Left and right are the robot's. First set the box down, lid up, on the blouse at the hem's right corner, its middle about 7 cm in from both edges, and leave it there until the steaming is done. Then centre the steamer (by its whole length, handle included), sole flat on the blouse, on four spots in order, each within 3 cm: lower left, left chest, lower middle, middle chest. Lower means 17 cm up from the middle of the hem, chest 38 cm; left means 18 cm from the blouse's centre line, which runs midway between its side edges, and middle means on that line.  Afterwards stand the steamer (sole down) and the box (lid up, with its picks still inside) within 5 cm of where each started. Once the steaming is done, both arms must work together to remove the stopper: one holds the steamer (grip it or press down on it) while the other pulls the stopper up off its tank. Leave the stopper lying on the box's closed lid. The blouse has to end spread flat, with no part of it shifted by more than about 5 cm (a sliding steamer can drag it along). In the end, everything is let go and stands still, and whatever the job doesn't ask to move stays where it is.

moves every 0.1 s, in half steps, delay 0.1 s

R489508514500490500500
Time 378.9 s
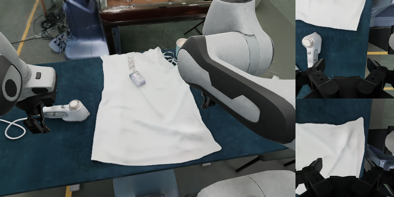C557 R542636334501600496521496402085e564548223 L420635313500600499519499402085e442549197

R478516528498480502500
R454536559495460503500
R442548579493446505500
R429556595491438504500
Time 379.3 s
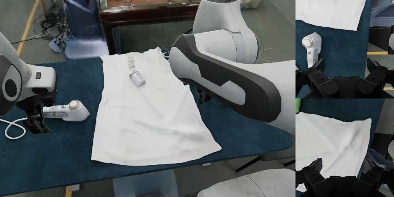C557 R534643343501600494546494411085e562545236 L420635313500600499519499402085e442549197

R427556598491434504500
R424554602491432504500
R424556600491432506500
R424556600491432506500
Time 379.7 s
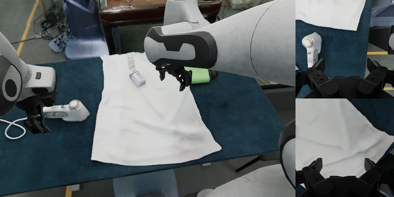C557 R518655363503599488584491446085e554543266 L420635313500600499519499402085e442549197

R424556600493432507500
R425556598491432504500
R425556598491432504500
R426554602491432502500
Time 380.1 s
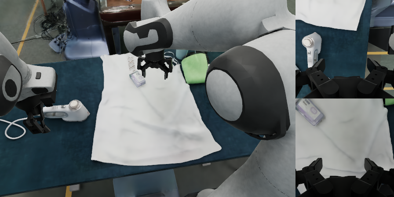C557 R502668383506599485600494496085e542554292 L420635313500600499519499402085e442549197

R426554602491432504500
R427558596491432504500
R429564597491432504500
R451574568494454501500
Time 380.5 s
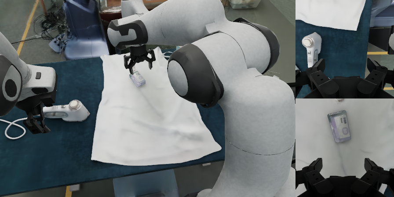C557 R487680402510598484589498546085e533572312 L420635313500600499519499402085e442549197

R469578545496474501500
R493558515498488500500
R500538502
R503512496
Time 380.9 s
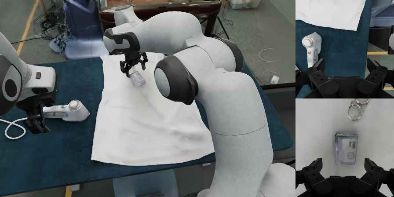C557 R484693407512598482583500556085e529586320 L420635313500600499519499402085e442549197

R500504500
hold
hold
hold
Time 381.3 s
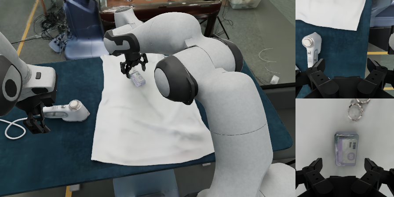C557 R484694407512598483583499556085e528587321 L420635313500600499519499402085e442549197

hold
R500514512
R498530524500502500500
R499550518500504500486
R504556503500504500486
R503538494502502500486
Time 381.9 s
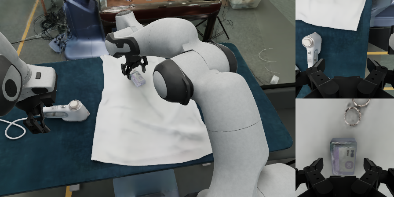C557 R484702409512598482584500554072e528592323 L420635313500600499519499402085e442549197

R502520498502500500495
R502508500500500500460
R500504500500500500460
R500504502500500500460
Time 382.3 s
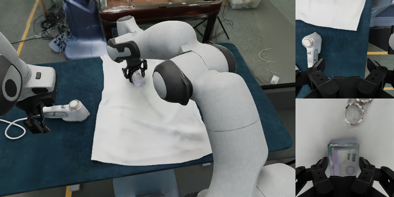C557 R484705409512598482584499554055e528593323 L420635313500600499519499402085e442549197

R500502502500500500460
R500502502500500500460
R500502502500500500460
R500484500500500500460
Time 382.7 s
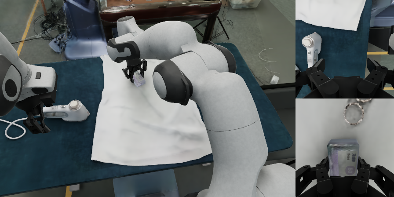C557 R484705409512598482584499554052e528592323 L420635313500600499519499402085e442549197

R500464500
R521440473
R543430447
R569456413
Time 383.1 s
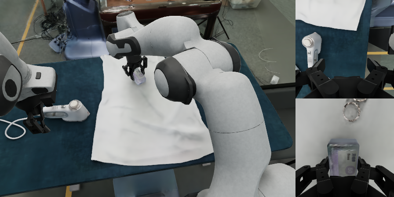C557 R488695405513598482584499554052e531583319 L420635313500600499519499402085e442549197

R582484401
R588506390
R585502394
R583494395
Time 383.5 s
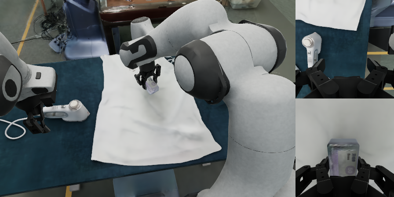C557 R508693382513598482584499554052e540562305 L420635313500600499519499402085e442549197

R583496395
R585500394 L490510512501500496500
R585500396 L479522525501502492500
R585498396 L456546549501504482500
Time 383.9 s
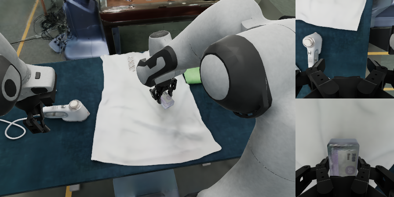C557 R523693363512598482584499554052e547552292 L418637315502600500518500402085e440548203

R584498398 L441560566502504476500
R584498398 L426572582504504470500
R584498398 L427574586504506470500
R584500398 L428572588504506470500
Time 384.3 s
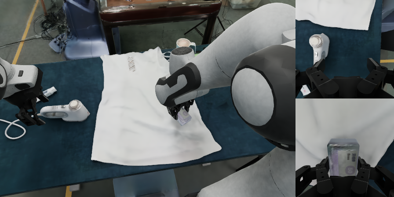C557 R540693342512598482584500554052e553545276 L404652329522598502515499401085e432543226

R586504398 L428570588504506470500
R570530418 L431574587506506469500
R553552437 L433578585506508469500
R524558472 L463580566505506474500
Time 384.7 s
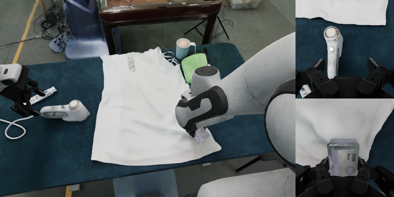C557 R555698324512598482584500554052e557543268 L390668346542591504511500401085e423547257

R509546494 L489578549502504480500
R499524506 L514554523502502490500
R500516502 L516536511
R500506500 L510512502
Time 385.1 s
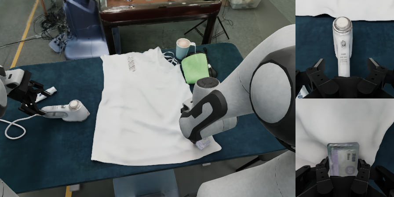C557 R556705323512598482584500554052e557544276 L390681352549587504509499400085e419555274

L504502499
hold
hold
hold
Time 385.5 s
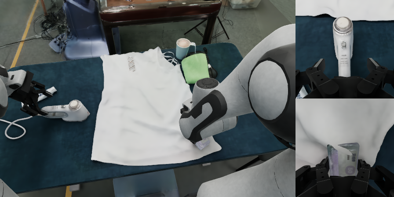C557 R556705323512598482584500554052e557545277 L390681352549587504509500400085e419555274

hold
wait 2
R500500500500500500524 L506512503500498500492
R500498500500500500524 L511524504500498500492
R500496500500500500524 L523546508500496500480
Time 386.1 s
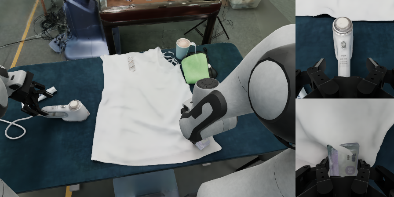C557 R556705323512598483584499554058e557544276 L391683352550587504510499400077e419556275

R500496500500500500518 L529556509500496500486
R500484500500500500509 L523548508500496500481
R497472504 L515534507500498500490
R495452507 L509516506502500500489
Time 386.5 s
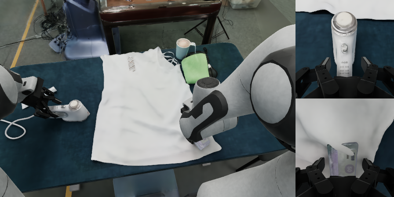C557 R556702324512598483584499554076e557544272 L396692354550587505512499401055e419558279

R490440508 L507512505
R491448506 L504510503500500500460
R493462505 L502506502500500500460
R494486501 L502502502500500500460
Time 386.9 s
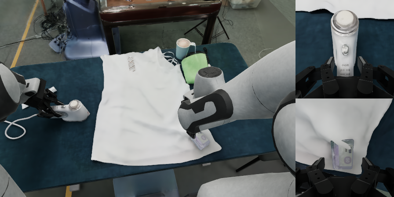C557 R555692325512598483584499554076e558542261 L397694354550586505511499401039e419559280

R496496499 L501500504500500500461
L502502500500500500468
L502502500500500500468
L502482500500500500468
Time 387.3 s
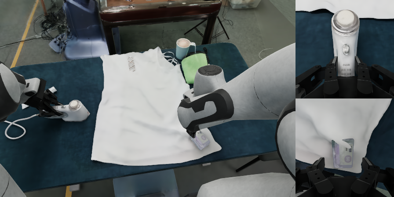C557 R555692325512598483584499554076e558542260 L397694354550586505512499401032e419559279

L504462501
L537442487
L573434471
L613462452
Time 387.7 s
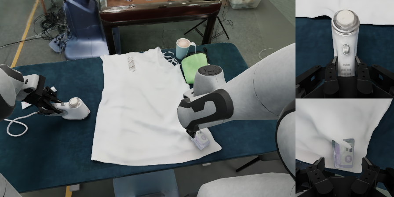C557 R554692325512598483584499554076e558542260 L404685352550586505511499401032e422554273

L623488450500502502490
L625502450
L623498452
L625492454
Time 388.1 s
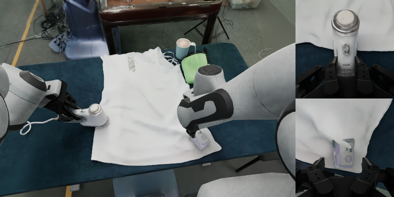C557 R554692325512598483584499554076e558542260 L433684340550587503509499400032e430547260

L625494450502500500490
L614510458
L600524464
L557538480
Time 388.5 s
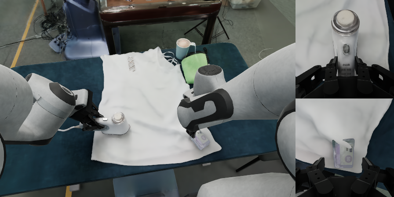C557 R554692325512598483584499554076e558542260 L454687332549587503509499400032e434545255

L523542494
L499528506
L500514508
L503504505
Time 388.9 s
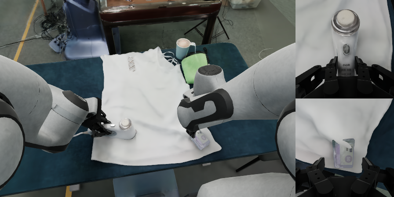C557 R554692325512598483584499554076e558542260 L456693331549587504509499400032e436546259

L504504503
L504504503
L504504503
L504504503
L504504503
L504504503
L504504503
L504504503
L504504503
L504482503
L503462505
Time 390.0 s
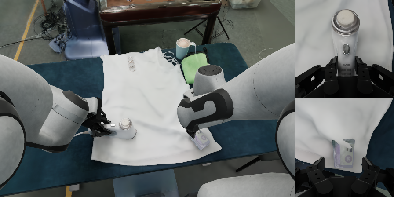C557 R554692325512598483584499554076e558542260 L456693331549587504509499400032e436546259

L498444544
L491438580
L483466623
L482492637
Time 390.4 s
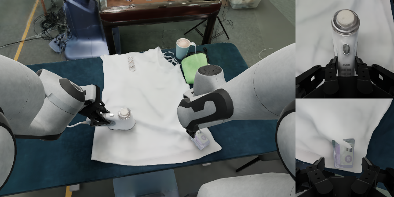C557 R554692325512598483584499554076e558542260 L454683345549587505510500400032e435547261

L483506643
L483498643
L482502629
L484518617
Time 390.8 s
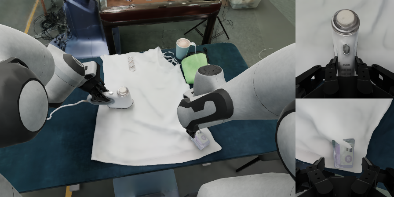C557 R554692325512598483584499554076e558542260 L450686376549587505510500400032e435558280

L493540568
L500542533
L502522502
L499508504
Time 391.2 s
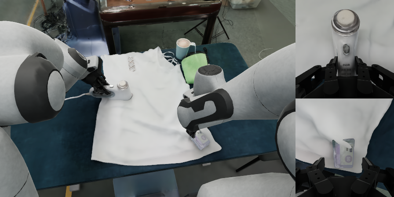C557 R554692325512598483584499554076e558542260 L449693382549587504509499400032e434565289

L501506504
L501508504
L501506504
L501506504
L501506504
L501506504
L501506504
L501506504
L501506504
L501506504
L501490504
L502472502
L524450482
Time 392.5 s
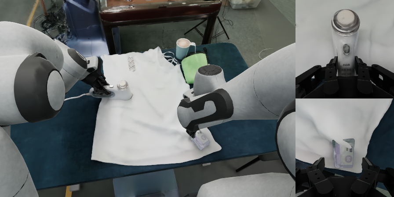C557 R554692325512598483584499554076e558542260 L449692383549587504509499400032e434563287

L549432458
L580454430
L592484420
L599502415
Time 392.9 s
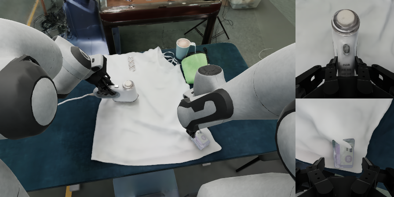C557 R554692325512598483584499554076e558542260 L463684371550587503509499400032e438555277

L595498418
L592488420
L594490420
L595494418
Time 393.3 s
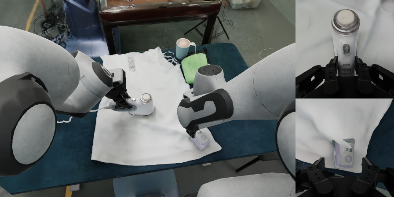C557 R554692325512598483584499554076e558542260 L483685353549587503509499400032e443550268

L594494420
L580510434
L563528445
L533540474
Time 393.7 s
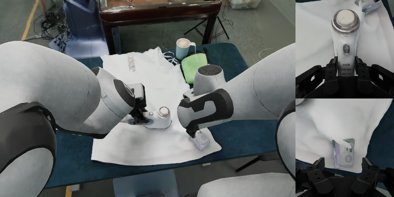C557 R554692325512598483584499554076e558542260 L500688338549587503509499400032e447548263

L513536496
L502520511
L502510509
L504506503
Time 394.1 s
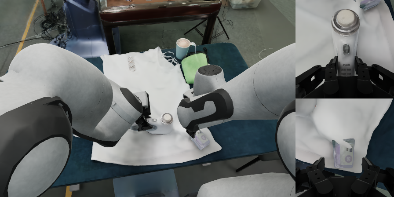C557 R554692325512598483584499554076e558542260 L501693337549587504509499400032e449551267

L504506501
L502504500
L502504502
L502504502
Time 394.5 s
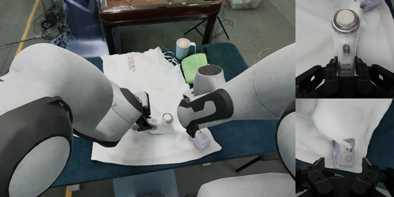C557 R554692325512598483584499554076e558542260 L501693337550587504509499400032e449551267

L502504502
L502504502
L502504502
L502504502
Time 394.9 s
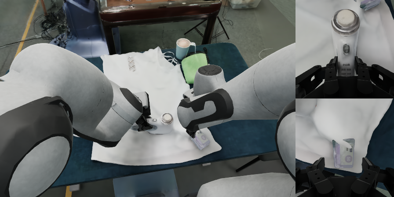C557 R554692325512598483584499554076e558542260 L501693337550587504509499400032e449551267

L502504502
L502504500
L502484502
L501464504
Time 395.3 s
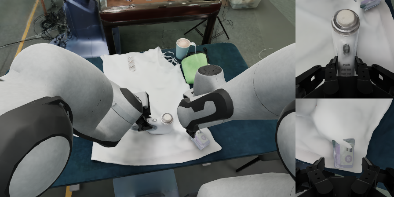C557 R554692325512598483584499554076e558542260 L501693337549587504509499400032e449550266

L496444544
L491436582
L483464625
L482492637
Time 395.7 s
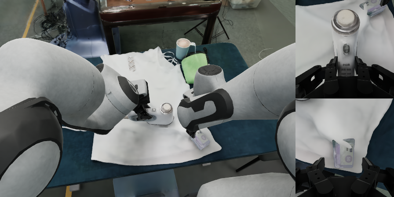C557 R554692325512598483584499554076e558542260 L498683351550587505510500400032e447551268

L486506642
L490498643
L488502630
L488518618
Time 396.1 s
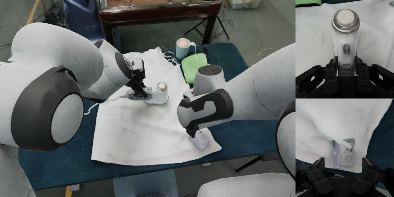C557 R554692325512598483584499554076e558542260 L495685380549587505510500400032e447561283

L493540570
L502542533
L506524503
L503508505
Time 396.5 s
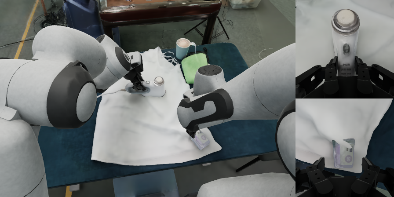C557 R554692325512598483584499554076e558542260 L494693389549587504509499400032e447570292

L501508504
L501508504
L501508504
L501508504
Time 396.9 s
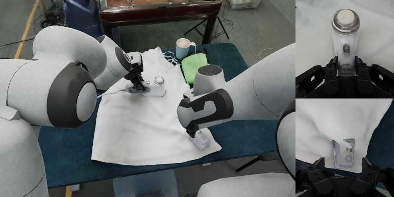C557 R554692325512598483584499554076e558542262 L494693389550587504509499400032e447569292

L501506504
L502506502
L502506502
L502506502
L502506502
L502506502
R502522498 L502488502
R503542494 L500470502
R505562493500500500491 L465450489
R507564495500500500491 L431436475
R506544499502500500493 L388456459
